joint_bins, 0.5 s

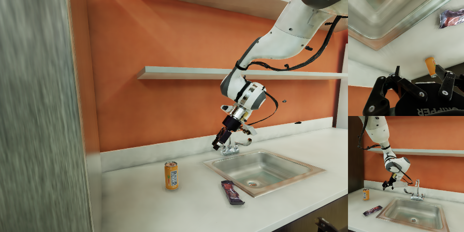R joints -23 18 15 -122 49 137 -106, 599 9 134, 22 55 -81, -85 51 12, 84. Camera -54 463 398, 92 -36 -14, -37 -93 -3

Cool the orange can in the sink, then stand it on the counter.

132 133 140 128 138 124 103 254
